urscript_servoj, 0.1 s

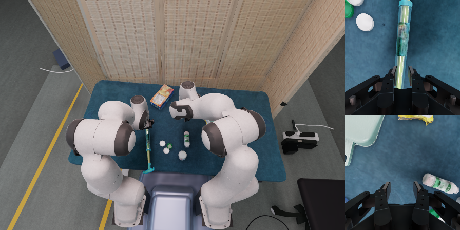R joints 16 11 3 -132 -1 143 43, 494 -73 117, 0 0 -100, -92 -38 0, 44. L joints -15 3 7 -151 -1 155 114, 424 190 81, 1 0 -100, -23 97 0, 23. Camera -154 -3 1208, 52 1 -86, 2 -100 0
servoj([0.2877, 0.1904, 0.0571, -2.3061, -0.0185, 2.4929, 0.7524]) # right
rq_move(123) # right
servoj([-0.2594, 0.0564, 0.1154, -2.6437, -0.0167, 2.7042, 1.9982]) # left
rq_move(187) # left

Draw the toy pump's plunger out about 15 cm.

rq_move(124) # right
servoj([-0.2538, 0.0740, 0.1035, -2.6239, -0.0277, 2.6938, 2.1040]) # left
rq_move(93) # left
